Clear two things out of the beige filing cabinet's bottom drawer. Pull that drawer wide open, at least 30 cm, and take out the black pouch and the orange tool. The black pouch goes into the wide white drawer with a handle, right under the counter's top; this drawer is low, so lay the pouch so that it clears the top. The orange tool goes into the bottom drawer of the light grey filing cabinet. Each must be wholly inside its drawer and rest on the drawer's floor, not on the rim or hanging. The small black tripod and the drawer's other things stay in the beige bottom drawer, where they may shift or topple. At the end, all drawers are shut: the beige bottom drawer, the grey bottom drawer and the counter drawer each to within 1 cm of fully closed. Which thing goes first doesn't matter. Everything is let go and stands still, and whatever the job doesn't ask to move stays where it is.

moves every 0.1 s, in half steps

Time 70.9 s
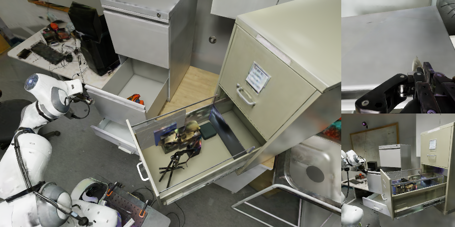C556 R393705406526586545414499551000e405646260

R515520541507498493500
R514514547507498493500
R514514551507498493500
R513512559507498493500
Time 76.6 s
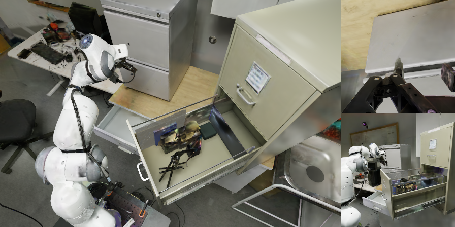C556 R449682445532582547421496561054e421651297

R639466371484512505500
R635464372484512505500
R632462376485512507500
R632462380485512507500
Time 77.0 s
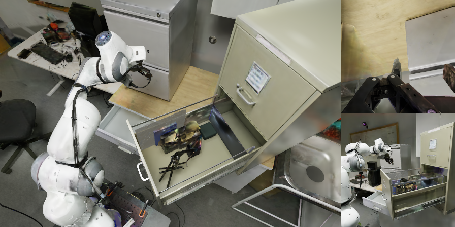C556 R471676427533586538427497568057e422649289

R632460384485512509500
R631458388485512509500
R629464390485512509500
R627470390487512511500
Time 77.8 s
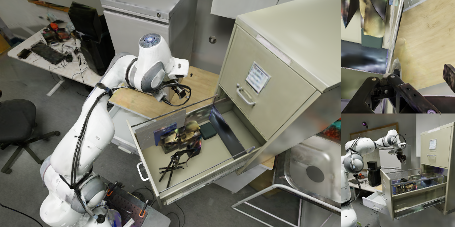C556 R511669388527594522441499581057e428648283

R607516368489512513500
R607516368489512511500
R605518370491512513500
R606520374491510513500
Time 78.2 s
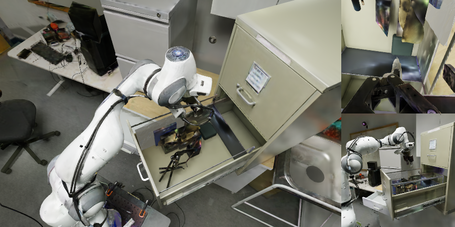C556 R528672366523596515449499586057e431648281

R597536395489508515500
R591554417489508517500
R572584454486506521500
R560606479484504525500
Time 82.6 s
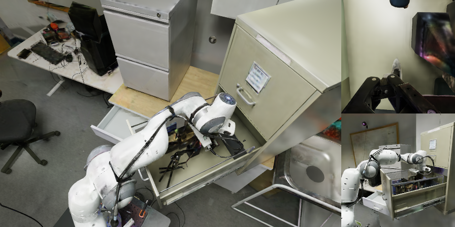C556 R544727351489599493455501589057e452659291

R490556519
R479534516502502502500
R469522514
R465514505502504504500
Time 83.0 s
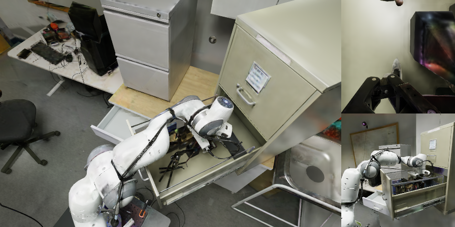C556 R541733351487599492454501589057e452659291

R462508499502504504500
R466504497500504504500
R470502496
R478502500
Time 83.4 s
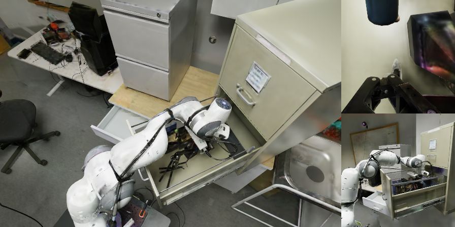C556 R538734350485599492454501589057e450658290

R482500503
R486500505
R489500507
R489500507502506500460
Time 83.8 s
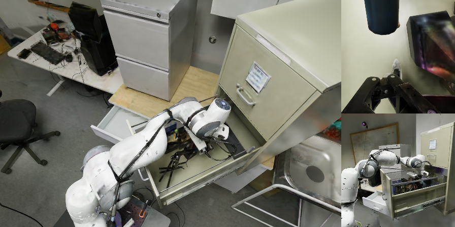C556 R537734350484598491454501589056e450657289

R491500507502506500460
R491500507502504500460
R496498504500502500460
R500500502500502498463
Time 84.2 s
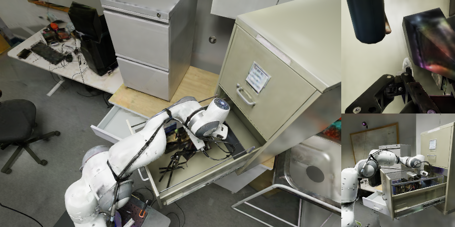C556 R536734351484598492456500590028e449657289

R504500500500502498472
R504500500500500498481
R504502500502500500490
hold
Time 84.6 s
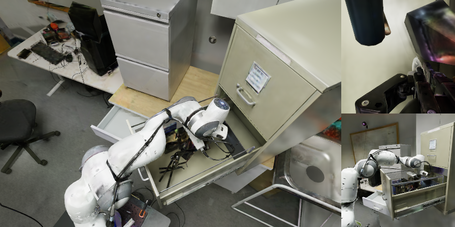C556 R536734351484598492456500590000e449657289

hold
hold
hold
hold
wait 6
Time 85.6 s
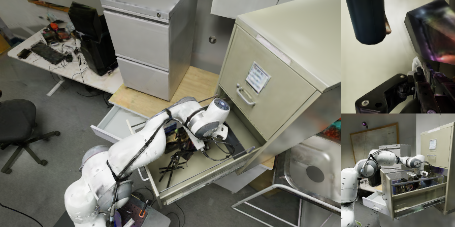C556 R536734351484598493456500590000e449657289

hold
R504486500
R504474500
R508438501
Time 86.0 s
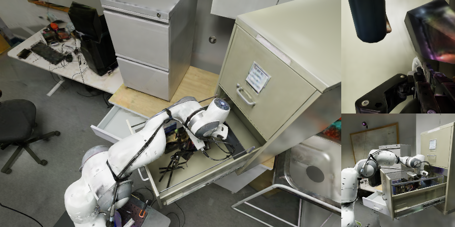C556 R536733351484599493456499590000e449657289

R508404501
R506384498498494502500
R508380499498486502500
R502406496498468502540
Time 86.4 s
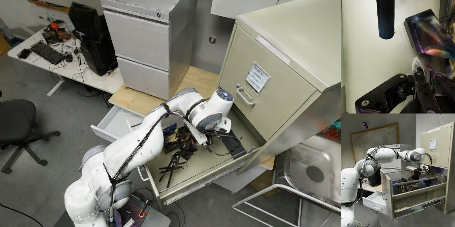C556 R536719351485599493454499589000e449657289

R500434496498450500540
R496462496498436500540
R493474491496426500540
R487480487494420500540
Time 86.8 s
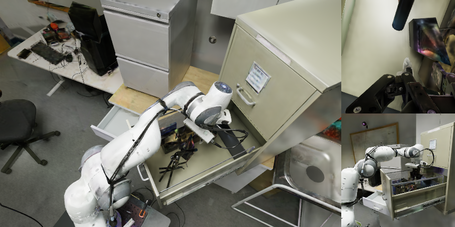C556 R535711352488599492427497568031e448656289

R483478483494416498540
R478478480496412498540
R474482476496410498535
R474486476496408496527
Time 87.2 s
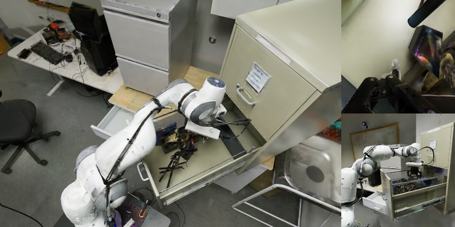C556 R533708351492599488404496529064e445655288

R474490476498408494519
R474494476498406494510
R474494474498406494500
R474494474498406494500
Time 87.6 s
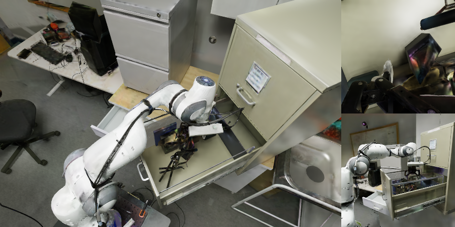C556 R529707350499599488402497481079e438651284

R474494474498406494500
R476494476498414494500
R478496476498422494500
R483496481498440494500
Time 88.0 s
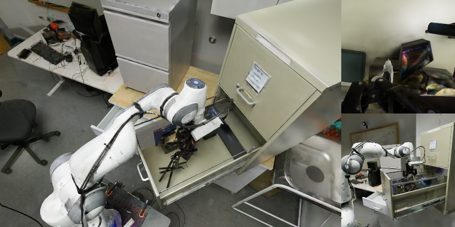C556 R526706348504600491419498442079e431648279

R487498483498456494500
R493498487498474494500
R497500490498486494500
R501500492498494496500
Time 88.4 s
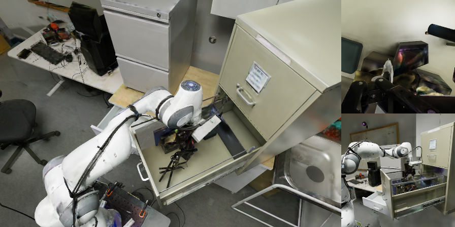C556 R524706347507599492428500431079e428647277

R502498494
R502498494
R504496496
R504496494
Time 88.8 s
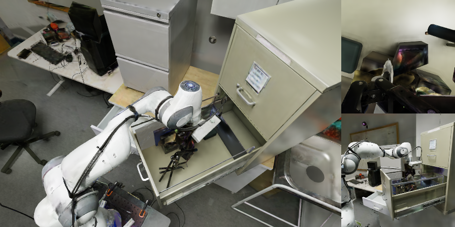C556 R524706347507599492428500430079e427647276

R502498494
R502498496
hold
hold
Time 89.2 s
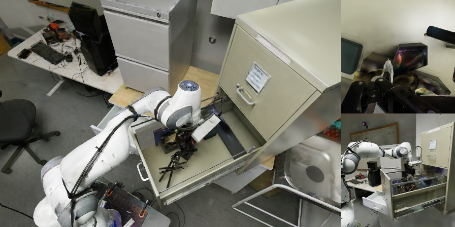C556 R524706346508599492429500430079e427647276

hold
hold
hold
hold
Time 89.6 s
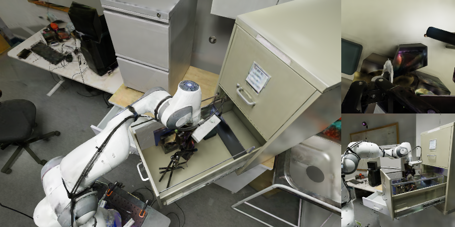C556 R525706346508599492429500430079e427647276

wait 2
R500508502
R500516502
R500538500
R500556500
R500574498
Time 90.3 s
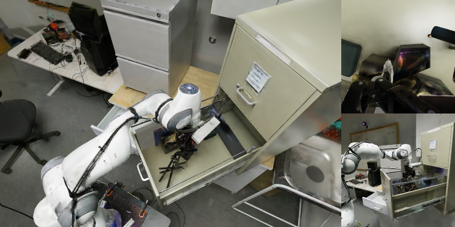C556 R525711347508599492429500430079e427647276

R500582496
R498578496
R498572496
R498560496
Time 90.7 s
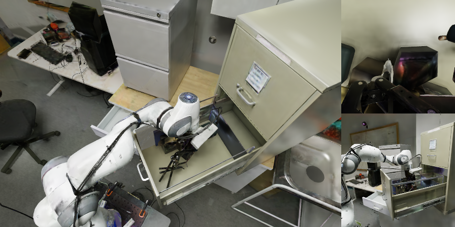C556 R525723347508599492430500429079e427647276

R498552498
R498544498
R500542498
R500538498
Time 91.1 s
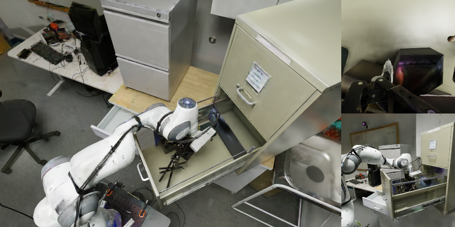C556 R524730346508599492430500429079e427647276

R502534498500506500500
R502526498500506500500
R504518500
R506510500
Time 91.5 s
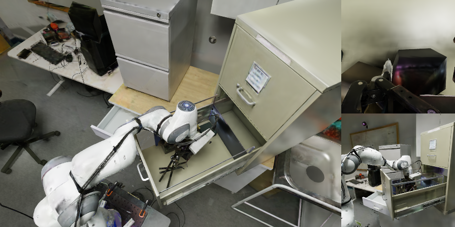C556 R524734346508599492430500429079e427647276

R506506500
R506504500500506498460
R506502500500506498460
R506502500498506500460
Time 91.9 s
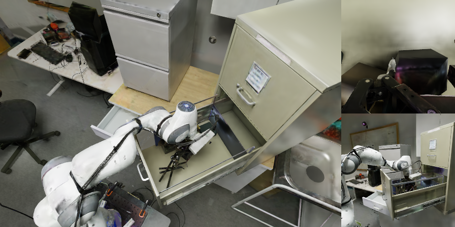C556 R524734346508599492429500429064e427647276

R504502502498504500460
R502502502498502500460
R500504502498500502460
R500504502498500502460
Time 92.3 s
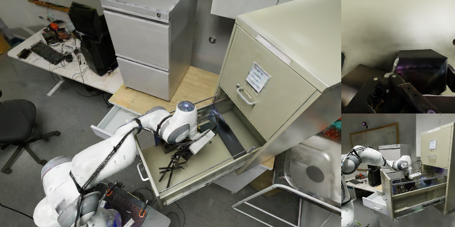C556 R525734346509599492428501430054e427647276

R500504502500500502460
R500504502500500502460
R500504502
R500504502
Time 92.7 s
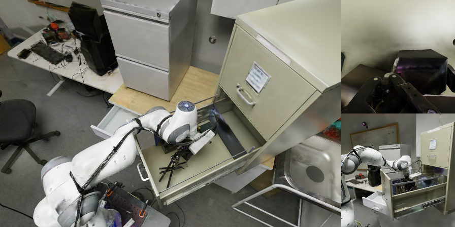C556 R525734346509599492428501430054e427647276

R500504502
R500504502
R500504502
R500504502
R500504502
R500504502
R500504502
R500504502
R500504502
R500504502
R500494502
R500484502
R500456502
R502426502
R502396502
R502378504
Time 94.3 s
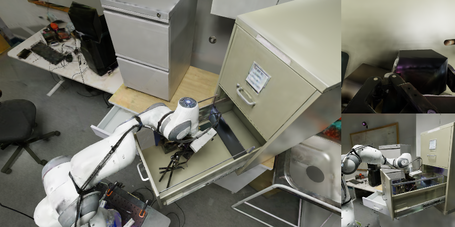C556 R525729345508599491428500431054e427647276

R500368504502498498490
R498364504
R496352506508498495490
R495340510513498493490
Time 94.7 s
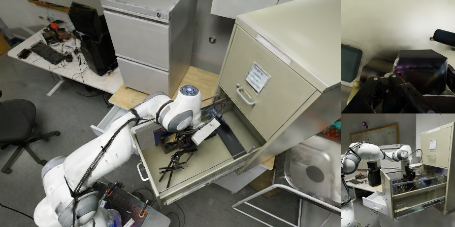C556 R526710346510599492426502432054e427647276

R493326513517498489490
R491316517521500486490
R490312521526502482490
R490310525530504480490
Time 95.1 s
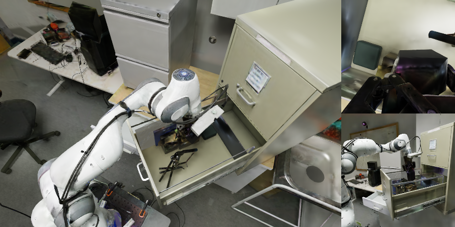C556 R528685348520598500426515434054e425646275

R488324525532506480490
R488340525530506482490
R486378519525506488490
R487408517519504491490
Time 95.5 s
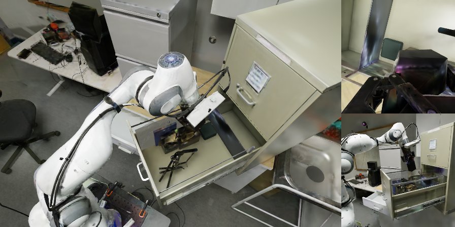C556 R529664351530595511426531440054e423646274

R487444513512500497490
R485466511508498501490
R485478509506498502490
R485482509506498502490
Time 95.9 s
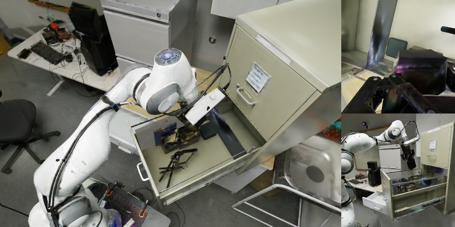C556 R529661351532594512426533442054e423646273

R485482509506496502490
R485480509506496502490
R488482505504496500490
R492486501
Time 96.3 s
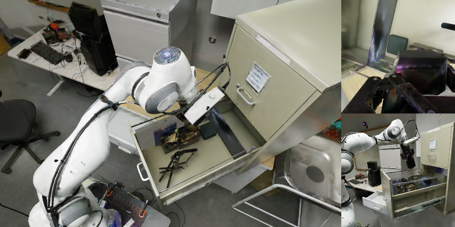C556 R528659352531594514426534442054e423646274

R494494500
hold
hold
hold
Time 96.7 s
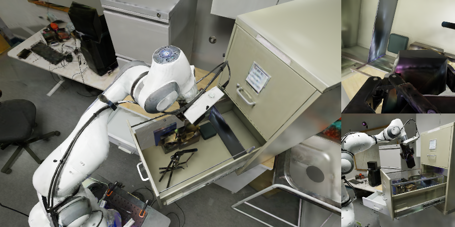C556 R527658353531594515426534442054e423646274

hold
hold
hold
hold
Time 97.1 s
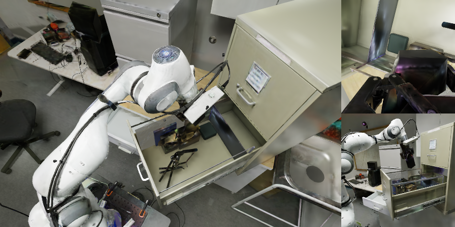C556 R527658352531594515427534441054e423646273

hold
hold
R500504498
hold
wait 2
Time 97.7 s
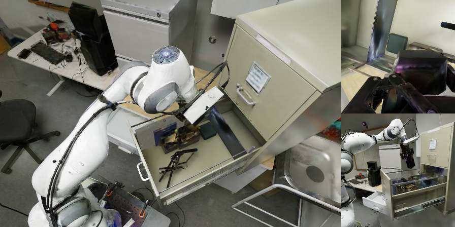C556 R527659352531594515427534441054e423646273

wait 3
R491496513502504500490
R480492526504506498490
R447484560508512497490
R416478592512516495490
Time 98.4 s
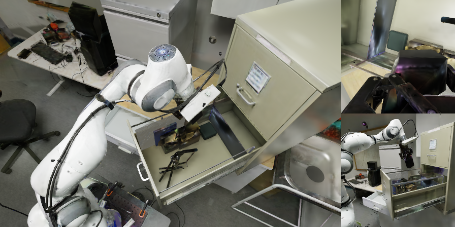C556 R525658354531594515426534442054e422646273

R394476620514520495490
R385478631515524493490
R389488638513524493490
R396496642513526493490
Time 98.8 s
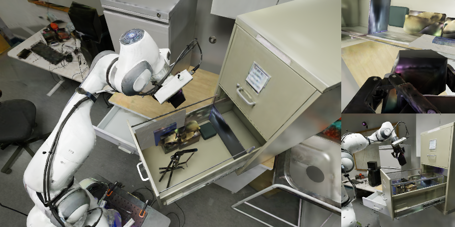C556 R503655375534592520422539452054e419646275

R404506649514524495490
R411512659514524497490
R415520660514524497490
R415524658514524497490
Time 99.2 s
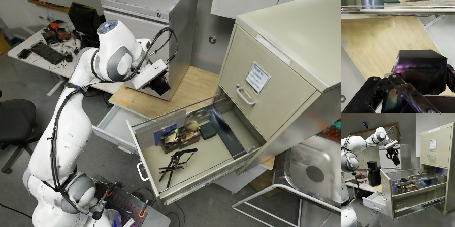C556 R486659396538590521418543462054e419647281

R413548635512528495490
R411566613509532493490
R409596579505536488490
R405618555501540486490
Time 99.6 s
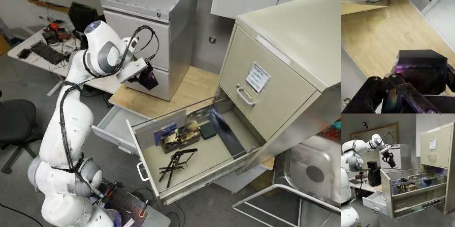C556 R470670411543589518415546474054e420649289

R403636534497542482490
R400642524498542480490
R400644518498544480490
R401644514496544480490
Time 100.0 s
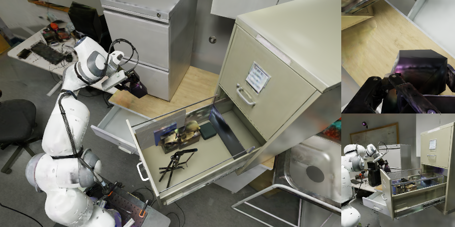C556 R452693415551586506415552489054e418650293

R403642514496544480490
R402642518496544480490
R406642521496544480490
R410644525496542480490
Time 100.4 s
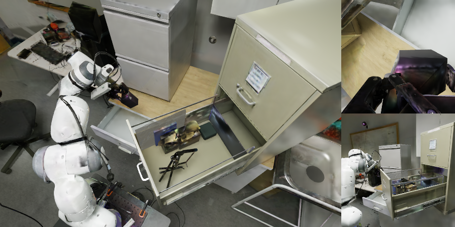C556 R436716415558581492419559503054e417655304

R431642529497536482490
R451642532497532482490
R481642531497526484490
R504642530497522484490
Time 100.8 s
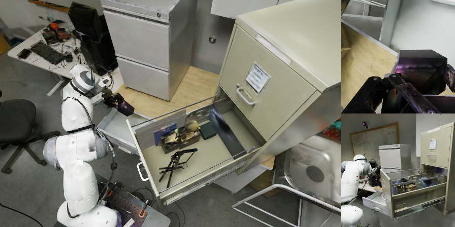C556 R427740417562576482424564510054e416663318

R516644527497518482490
R520644530497516482490
R518648532499514482490
R515648535499512484490
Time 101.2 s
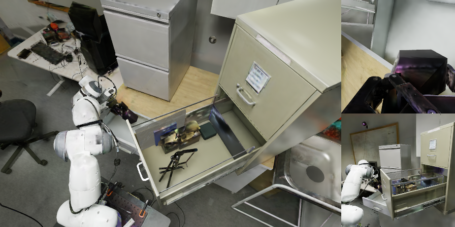C556 R429760417565572476429569512053e416672327

R515650535499510484490
R515650535499510482490
R515636535501510484490
R511624535501508484490
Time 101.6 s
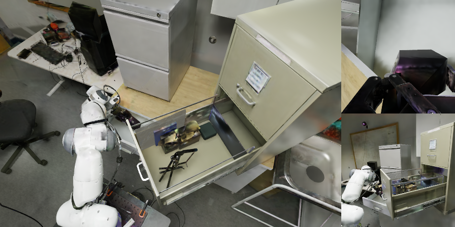C556 R432786418568567470433574512053e414686337

R507592533503506488490
R506566531505506490490
R504544526507504493490
R504534524507504493490
